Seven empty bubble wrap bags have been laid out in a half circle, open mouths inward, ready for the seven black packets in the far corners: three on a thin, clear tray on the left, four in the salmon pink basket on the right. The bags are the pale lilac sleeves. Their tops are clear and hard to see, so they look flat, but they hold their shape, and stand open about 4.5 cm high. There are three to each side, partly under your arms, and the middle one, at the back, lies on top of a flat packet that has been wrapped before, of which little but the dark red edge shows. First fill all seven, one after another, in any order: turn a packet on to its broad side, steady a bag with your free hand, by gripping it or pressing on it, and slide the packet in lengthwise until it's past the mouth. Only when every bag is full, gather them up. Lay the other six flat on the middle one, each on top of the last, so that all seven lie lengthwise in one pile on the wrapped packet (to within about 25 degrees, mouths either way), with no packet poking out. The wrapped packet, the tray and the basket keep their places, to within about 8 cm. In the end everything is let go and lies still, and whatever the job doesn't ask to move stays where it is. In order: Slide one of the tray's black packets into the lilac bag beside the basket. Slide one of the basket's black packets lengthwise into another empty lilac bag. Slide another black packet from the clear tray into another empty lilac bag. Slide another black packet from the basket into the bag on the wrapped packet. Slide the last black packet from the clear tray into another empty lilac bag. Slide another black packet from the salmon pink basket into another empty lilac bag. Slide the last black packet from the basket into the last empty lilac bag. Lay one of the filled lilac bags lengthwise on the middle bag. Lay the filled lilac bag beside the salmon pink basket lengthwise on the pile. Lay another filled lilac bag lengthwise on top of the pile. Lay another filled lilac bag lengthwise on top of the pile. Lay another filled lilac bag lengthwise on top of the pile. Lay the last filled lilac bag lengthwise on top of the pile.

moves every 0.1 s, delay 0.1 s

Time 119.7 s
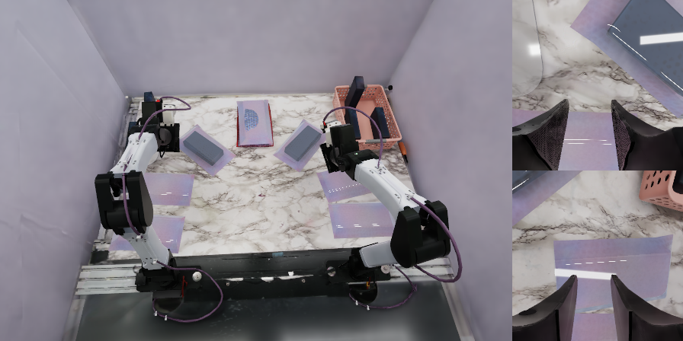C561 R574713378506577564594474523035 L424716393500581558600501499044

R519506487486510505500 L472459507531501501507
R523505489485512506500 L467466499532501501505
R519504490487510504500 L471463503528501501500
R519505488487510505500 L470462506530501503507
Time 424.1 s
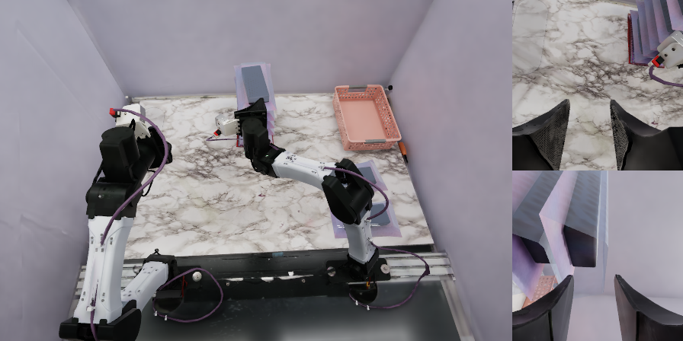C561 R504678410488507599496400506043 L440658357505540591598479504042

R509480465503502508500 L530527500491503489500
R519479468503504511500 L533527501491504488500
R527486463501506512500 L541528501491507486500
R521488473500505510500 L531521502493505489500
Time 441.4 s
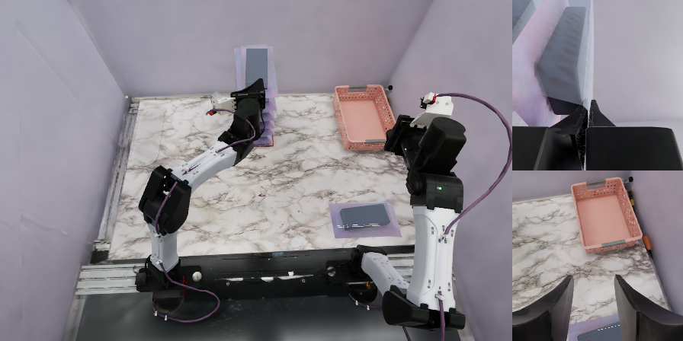C561 R597649364514530594599500486043 L503657416492495600499400495002

L499521503495500501498
L498515502495500501498
L497512502494500501498
L497513503493500502498
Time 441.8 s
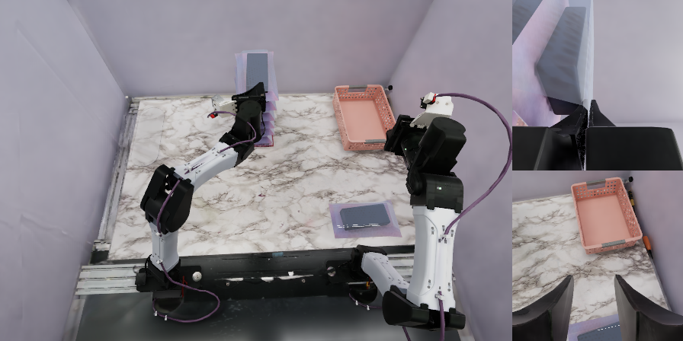C561 R597649364514530594599500486043 L504661417492497600498400497002

L497512502493500502529
L498509502495500502529
L498507501496500502525
L498511501495500504500
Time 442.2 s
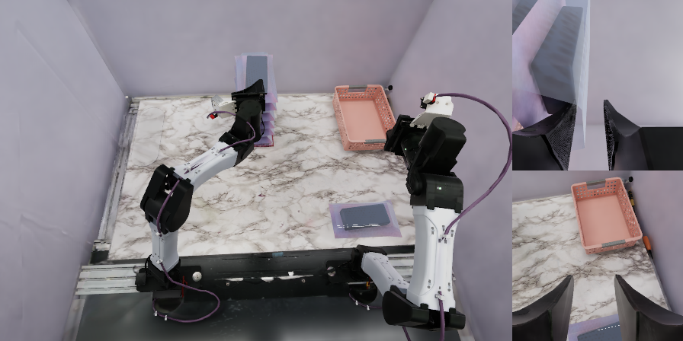C561 R597649364514530594599500486043 L503661417491498600496400498029

L498512501494500505500
L498512501494500505500
L498512501495500505500
L498511498495500504513
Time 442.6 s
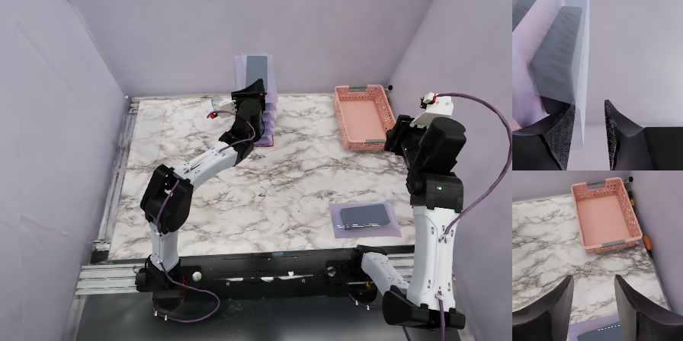C561 R597649364514530594599500486043 L503661417491499600496400498030

L499510495495500504513
L499511493494500504510
L500512491494500504500
L500505488496500503500
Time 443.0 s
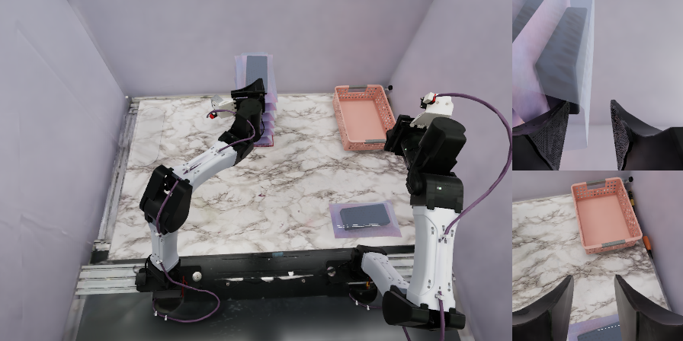C561 R597649364514530594599500486043 L503663417491502600498400502042

L500499485
L501497485
L502496487
L503498489
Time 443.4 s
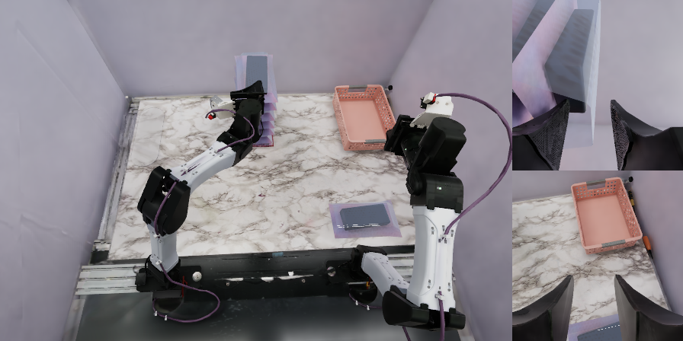C561 R597649364514530594599500486043 L502663416491504600500400504042

L503501491
L503501491
L503501491
L502500492
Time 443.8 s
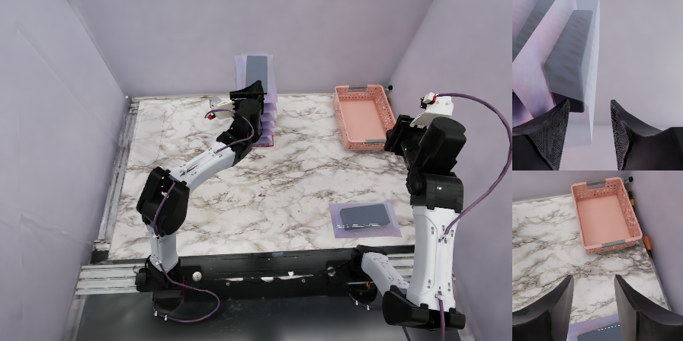C561 R597649364514530594599500486043 L502663415491505599500400505042

L502498494
L501497497
hold
hold
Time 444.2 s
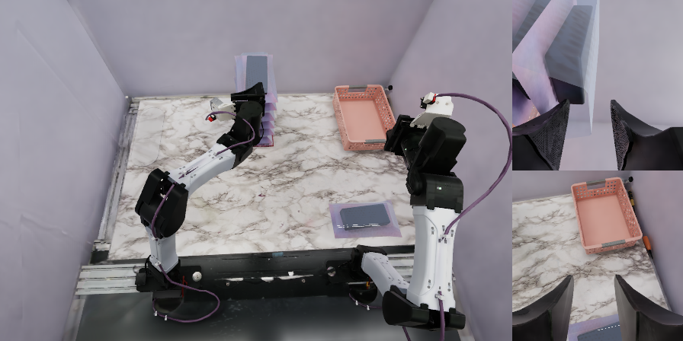C561 R597649364514530594599500486043 L503663413492504600500400504042

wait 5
L502501486
L503502471
L503500458
L503490463502500497500
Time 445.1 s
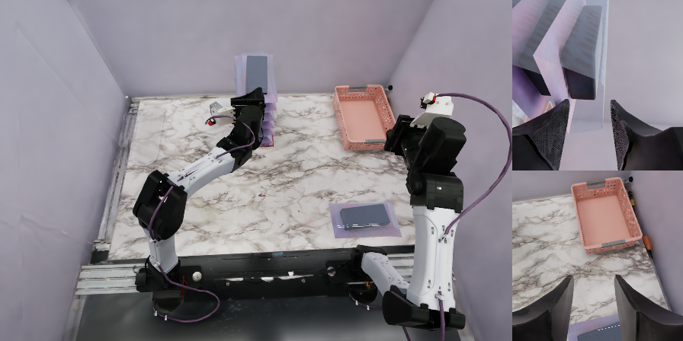C561 R597649364514530594599500486043 L503667409492507599503400507042

L503488464503502496500
L504494466503503497500
L505506462501505499500
L506505471501504499500
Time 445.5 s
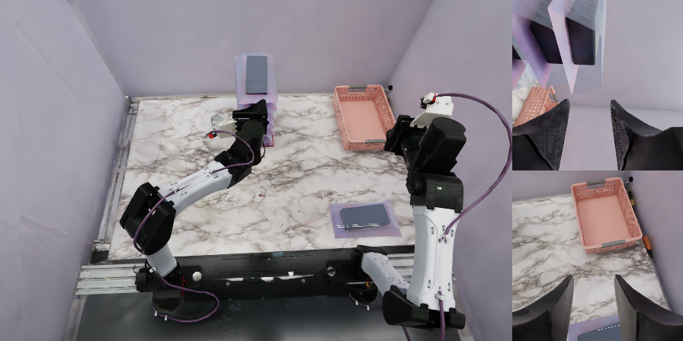C561 R597649364514530594599500486043 L505665396496507600502400507042

L513507473502511498500
L516510476502515498500
L515513481501515499500
L523514478501520499500
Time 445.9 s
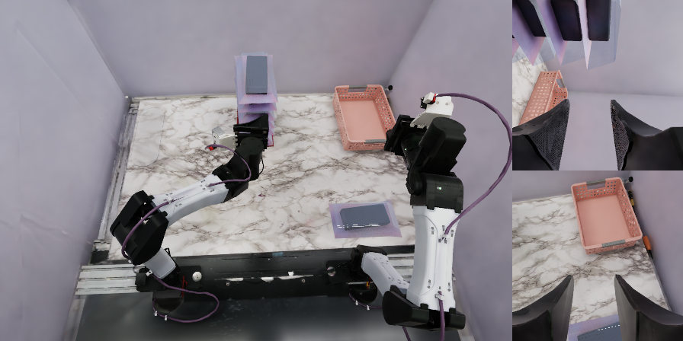C561 R597649364514530594599500486043 L507669387502507600503400507042

L528513475502524499500
L526510477502522499500
L529512474502524499500
L531510473503525499500
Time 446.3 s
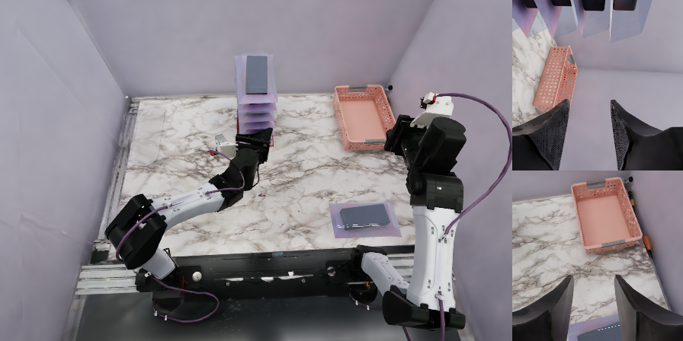C561 R597649364514530594599500486043 L511678380520510597504401510042

L527508476503522499500
L528511473503524500500
L530510471503526499500
L526508474504522499500
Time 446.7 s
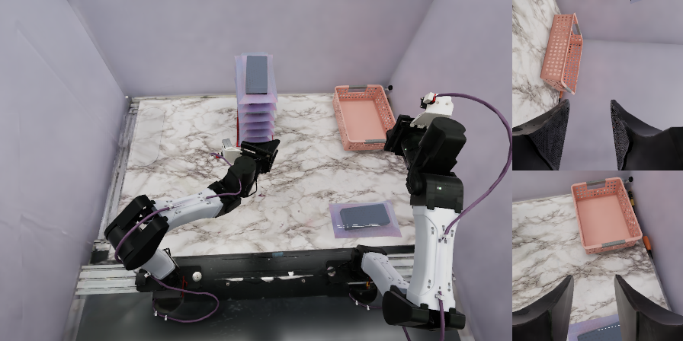C561 R597649364514530594599500486043 L517684374538512592506401510042

L527512472503524500500
L530513470504526500500
L526513474503523500500
L528519472503524500500
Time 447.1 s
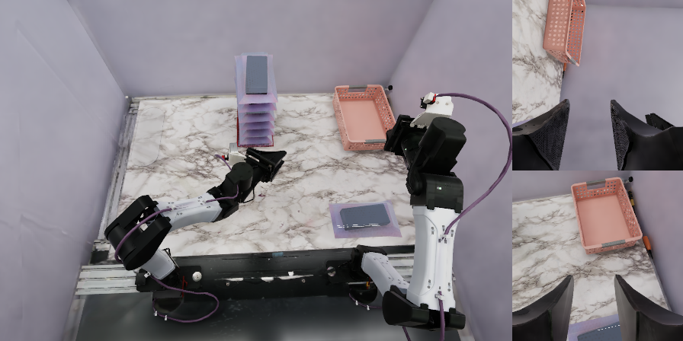C561 R597649364514530594599500486043 L523688366555512583507401509042

L530523469502526501500
L526519473503523501500
L527520470503525501500
L528520467503526500500
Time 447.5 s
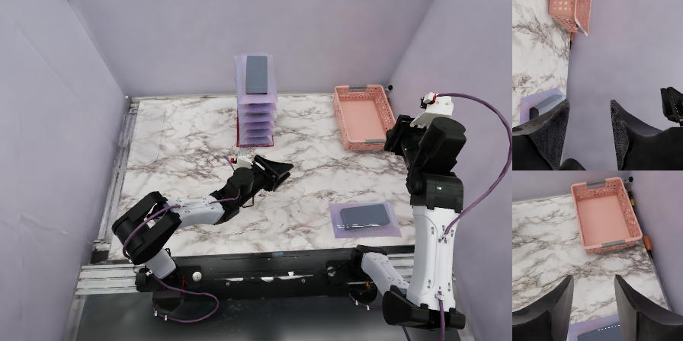C561 R597649364514530594599500486043 L529695359569514571510401510042

L524516472503523499500
L525521468503524500500
L525521466503526500500
L523515471504523499500
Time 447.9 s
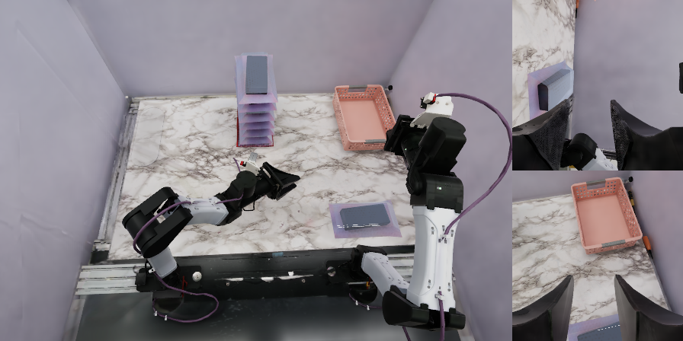C561 R597649364514530594599500486043 L534701352581515556513401509042

L524519468503525499500
L525518466504526498500
L522511472504523497500
L525512470505525497500
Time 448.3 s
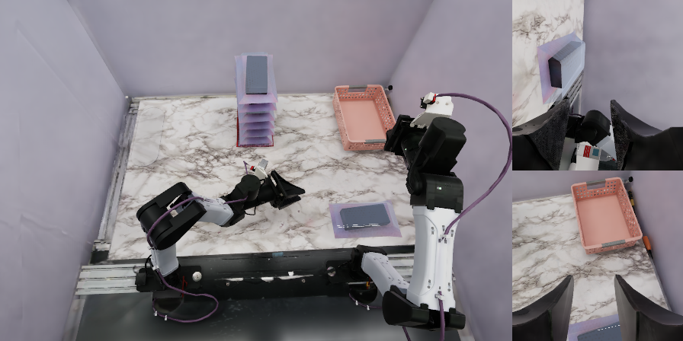C561 R597649364514530594599500486043 L539710344590519539517402510042

L527508470505526496500
L526503475506523495500
L525513478506520495500
L525521480505517495500
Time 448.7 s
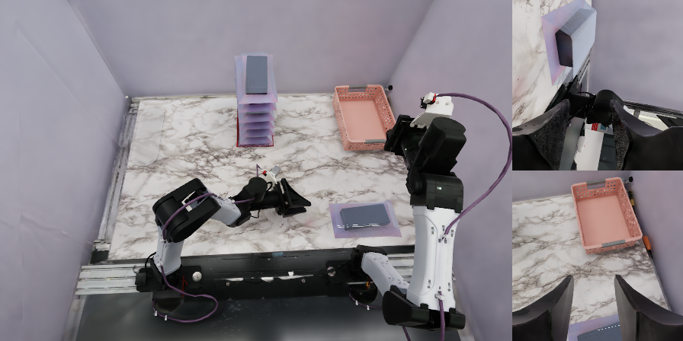C561 R597649364514530594599500486043 L545716337596520521519402508042

L526526484506515495500
L522521488505513496500
L522511493506509495500
L524500497507507493500
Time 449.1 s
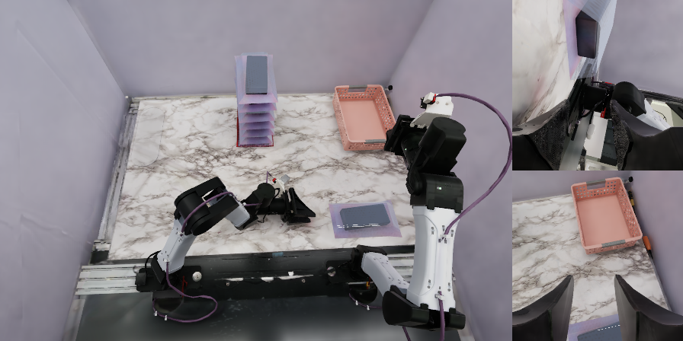C561 R597649364514530594599500486043 L550727332597522510521403508042

L526498499507505493500
L523502500506504494500
L519504499505503496500
L516503501505502496500
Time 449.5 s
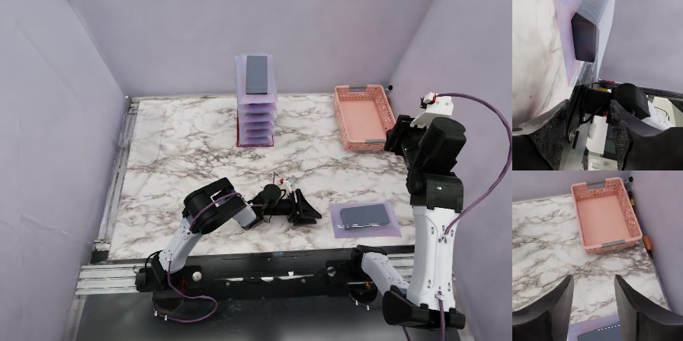C561 R597649364514530594599500486043 L556728331598519507518402505042

L515502503505502496500
L515501504505501496500
L515502504504501496500
L514503503504501497500
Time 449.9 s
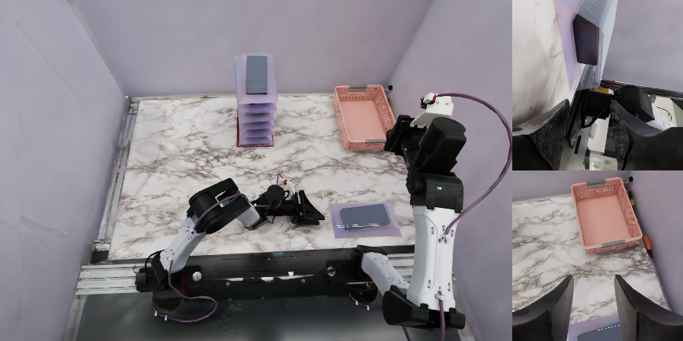C561 R597649364514530594599500486043 L558730331598518506518402505042

L512501503504501497500
L509500503504501497500
L508499504504501497500
L507500504504501497500
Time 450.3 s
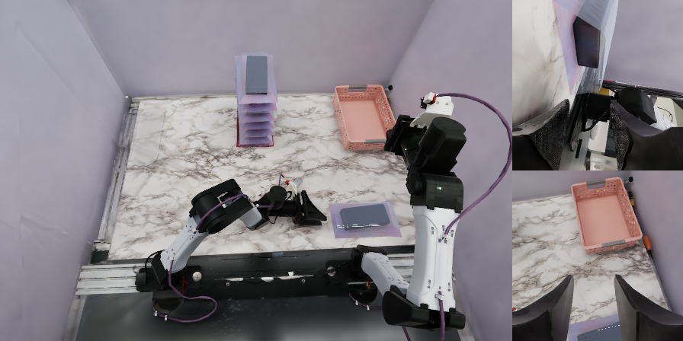C561 R597649364514530594599500486043 L560730331598518506518402504042

L507500503504501497500
L506501503504501497500
L505500502503501497500
L503498501503501498500
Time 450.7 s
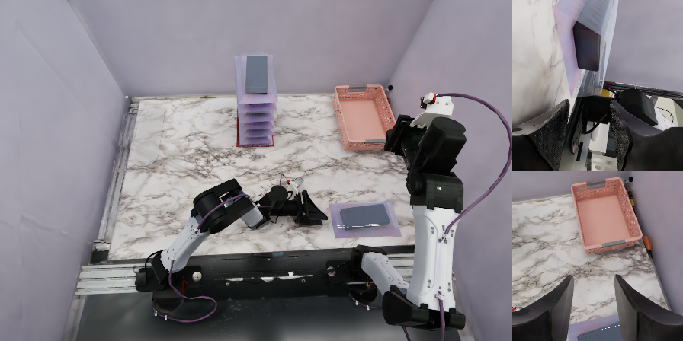C561 R597649364514530594599500486043 L561731332598517506517402503042

L502496501502500498500
L501496501
L500497501
hold
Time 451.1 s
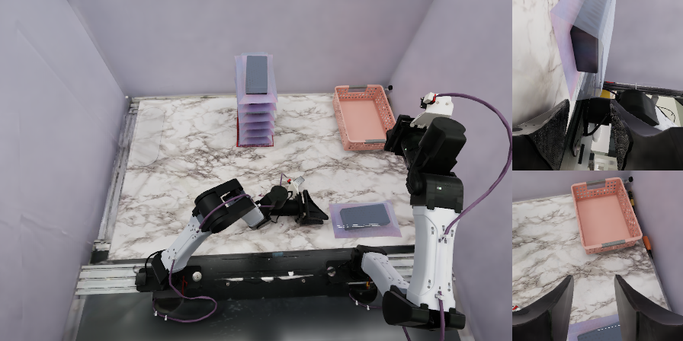C561 R597649364514530594599500486043 L562730332599515506515401501042

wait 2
L509500500
L519500500
L527500500
L529506499
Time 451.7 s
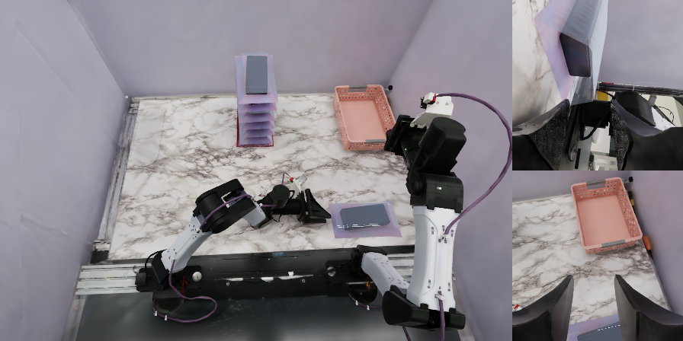C561 R597649364514530594599500486043 L565728332599512506512401499042

L527511500497500504500
L526514502496499504500
L526512503496499502500
L526510502496499501500
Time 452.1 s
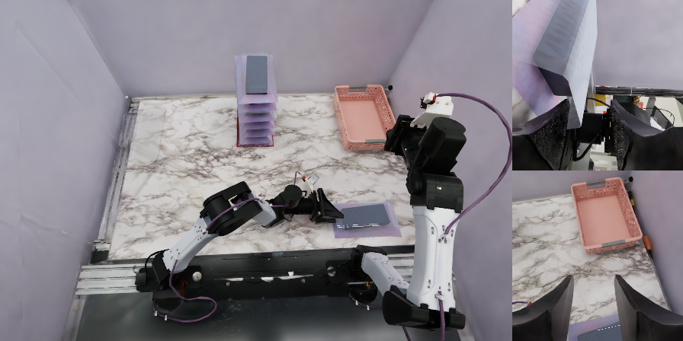C561 R597649364514530594599500486043 L575726332600509505509400496042

L517509501495499501500
L509510500495499503500
L501510500494499504460
L500510501495498504460
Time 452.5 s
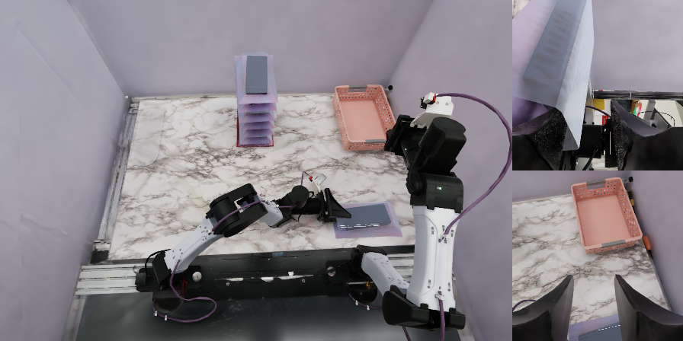C561 R597649364514530594599500486043 L580726332600506505507400496037

L500509501495499504469
L500509501496499503500
L500508501497499503500
L500508501497499503500
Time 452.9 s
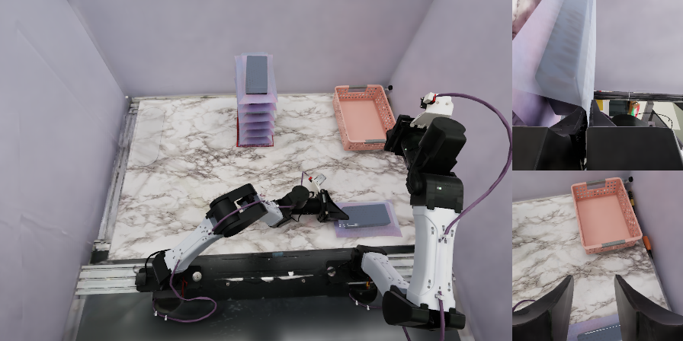C561 R597649364514530594599500486043 L580727332600507505507400499003

L500508501498499503498
L499508501499499503498
L496490501499499496498
L493472500500499489498
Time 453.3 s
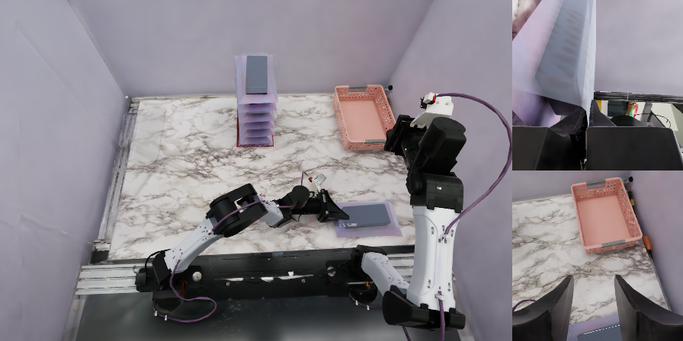C561 R597649364514530594599500486043 L580726333600507505507400500003

L491455500500499486498
L489438498501500482498
L491423497502501483498
L493424497503501484498
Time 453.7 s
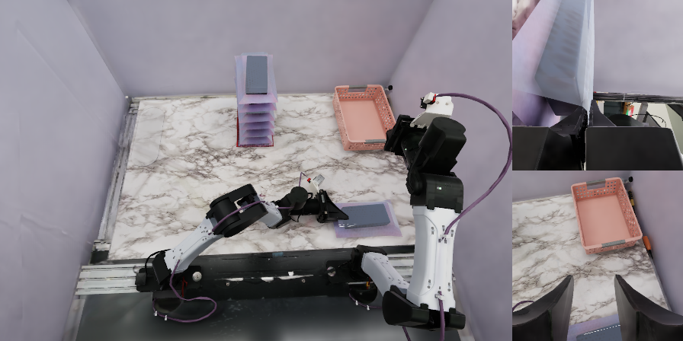C561 R597649364514530594599500486043 L579726332600506506505400503002

L494427498504501484498
L494419498505501485498
L493416497504501487498
L493424497504501488498
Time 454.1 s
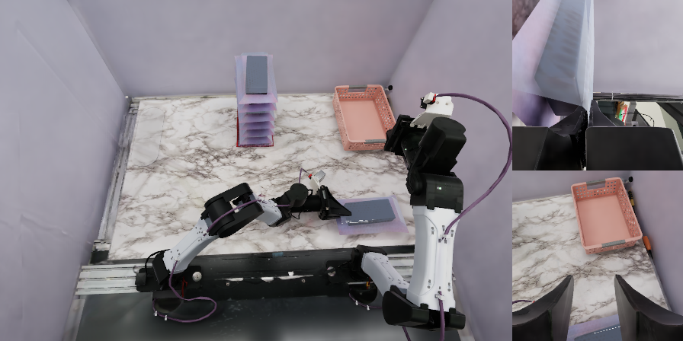C561 R597649364514530594599500486043 L579716332600502507502400503003

L493413496505501487498
L493428496505502488498
L494443496504502490498
L494452496504502489498
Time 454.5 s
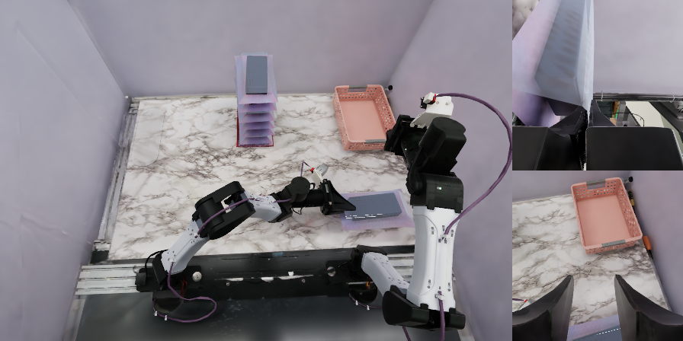C561 R597649364514530594599500486043 L579705333600500507500400503003

L495456496504502489498
L495453496505502488498
L495453497505502488498
L495454497505502488498
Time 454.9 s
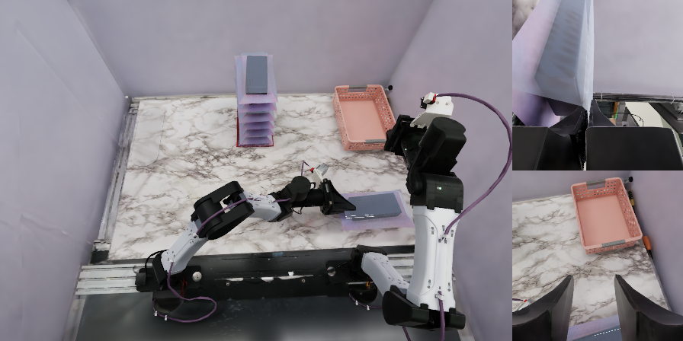C561 R597649364514530594599500486043 L579705333600501507501400504003

L495458498505501489498
L496469498504501491498
L497483499503501494498
L499498499502501497498
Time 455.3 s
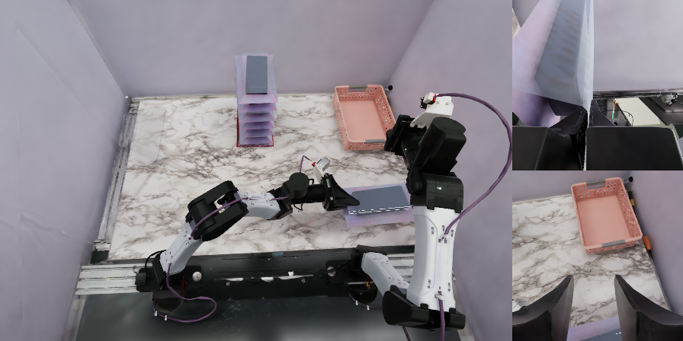C561 R597649364514530594599500486043 L578693332599492507492400500003

L500506500
L501508501
L501510502
L501511503
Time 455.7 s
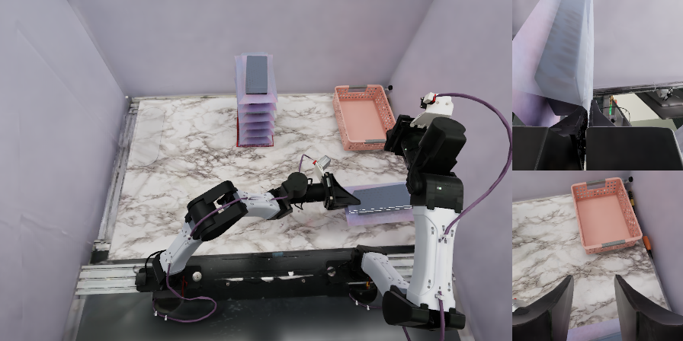C561 R597649364514530594599500486043 L578691331599489505489401498002

L501511502
L501510502
L501510503
L501509502
L501507502
L500503501
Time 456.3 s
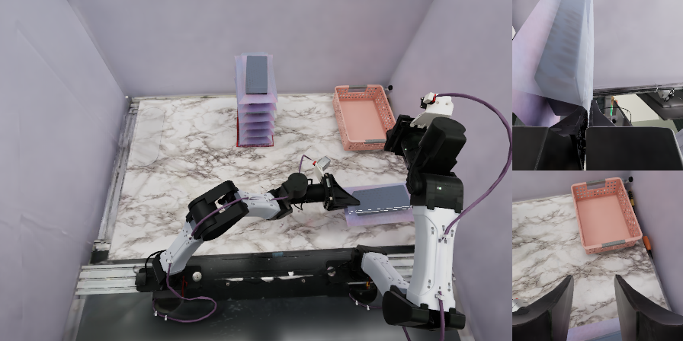C561 R597649364514530594599500486043 L578693332599490506490401499002

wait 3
L497482517500493500498
L494463534500486500498
L491446550500480499498
L489426560501476498498
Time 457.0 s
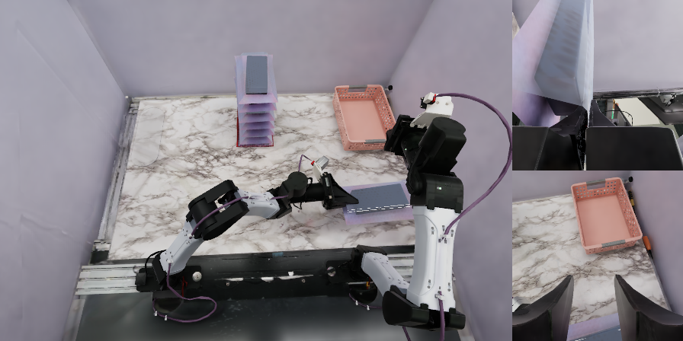C561 R597649364514530594599500486043 L578694335599493510493400501002

L491428545503481495498
L486427542504480495498
L482437541503478498498
L477450542501477501498
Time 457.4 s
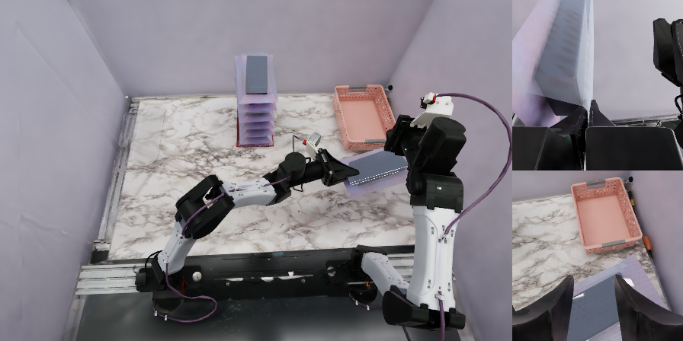C561 R597649364514530594599500486043 L575677350595489528489401498002

L471453544501476500498
L466454542502477499498
L473461529502482499498
L473461526502483499498
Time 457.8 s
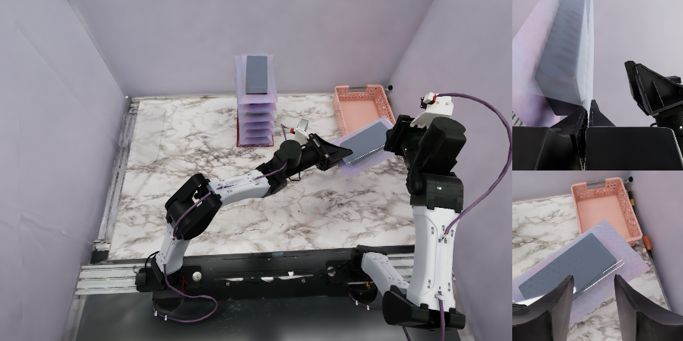C561 R597649364514530594599500486043 L568669363588491547492400497002

L472461525502483499498
L468458528503481499498
L471459524503484498498
L469455525504483498498
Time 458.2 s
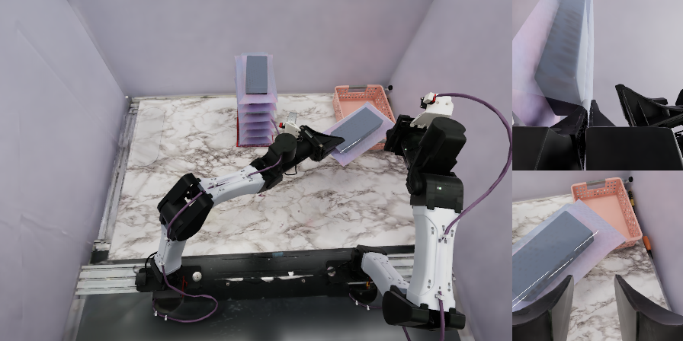C561 R597649364514530594599500486043 L562666371581493559494400497002

L468453525504483497498
L465452527504481498498
L470457522504484498498
L468456523504483498498
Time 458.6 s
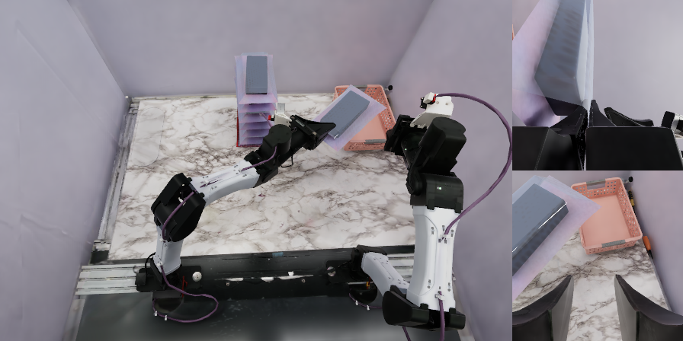C561 R597649364514530594599500486043 L555659379571492570494400495002

L467456523503483498498
L464455526503481499498
L469459520503484499498
L466457521503483499498
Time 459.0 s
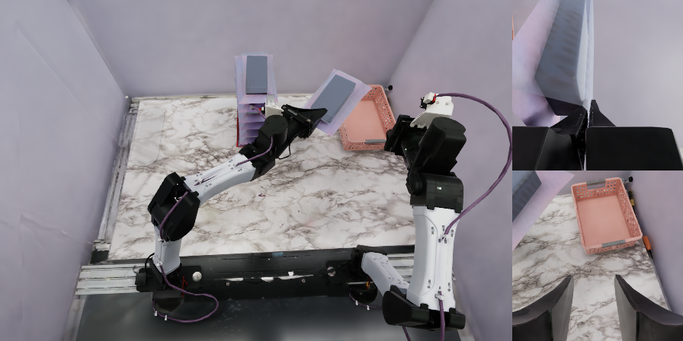C561 R597649364514530594599500486043 L549654387560492580495400494002

L465457521503483499498
L463455524503481499498
L467460519503484499498
L466463520502483499498
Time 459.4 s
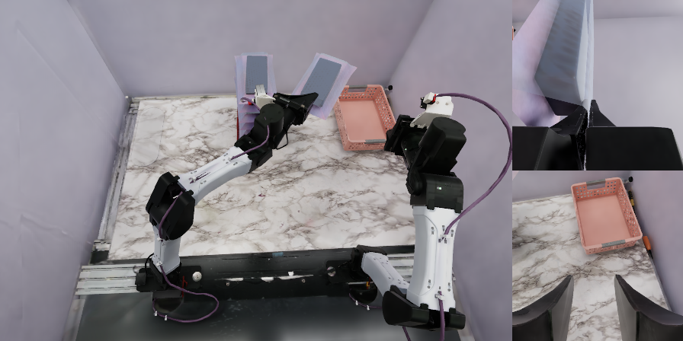C561 R597649364514530594599500486043 L541646395548490587495400491002

L466469521501483501498
L464470525500481501498
L471476520501485501498
L466486519499483502498
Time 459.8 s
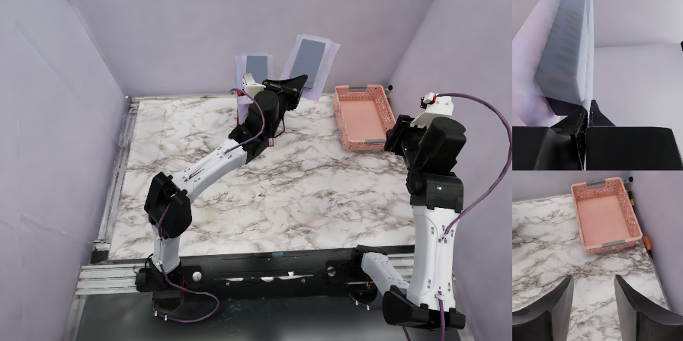C561 R597649364514530594599500486043 L532636402534487593494401488002

L464501519497482503498
L461506518496481504498
L454504517497479503498
L450504515497479503498
